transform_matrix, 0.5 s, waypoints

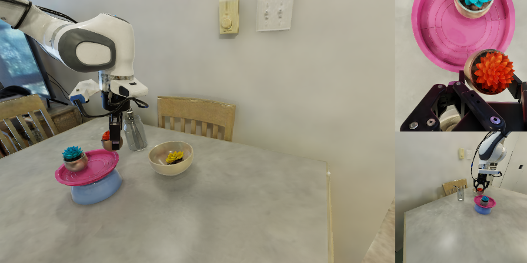R 622 40 137, -13 22 -97, 70 71 7, 61. Camera 288 -466 428, 76 46 -45, 49 -87 -7
matrix: -0.704 0.698 -0.132 0.622 0.666 0.713 0.219 0.040 0.247 0.066 -0.967 0.137; gripper: 0.061

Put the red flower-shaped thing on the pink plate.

matrix: -0.794 0.592 -0.138 0.591 0.528 0.784 0.325 0.070 0.301 0.185 -0.935 0.136; gripper: 0.020
